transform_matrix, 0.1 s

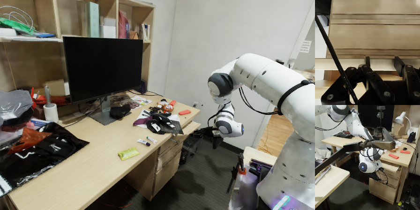R 466 -459 -85, 84 -9 -54, 10 99 -1, 51. Camera 178 585 590, 47 -78 -42, -83 -55 10
matrix: -0.534 0.100 0.839 0.466 0.045 0.995 -0.090 -0.459 -0.844 -0.010 -0.536 -0.085; gripper: 0.051

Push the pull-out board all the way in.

matrix: -0.331 0.074 0.941 0.530 0.025 0.997 -0.070 -0.465 -0.943 0.000 -0.332 -0.091; gripper: 0.050
